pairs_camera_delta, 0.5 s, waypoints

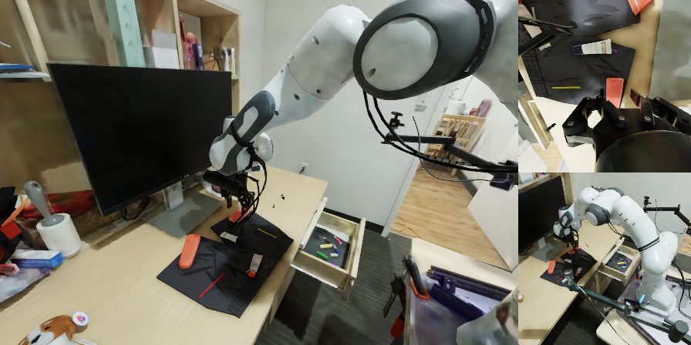R -84 138 769, -5 89 46, -84 -29 46, 63. Camera 526, 6 -89 -45

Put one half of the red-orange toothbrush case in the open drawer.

position x=+2 y=+0 z=+1 rotation rx=-0.1 ry=-0.4 rz=-0.1 grip=+1
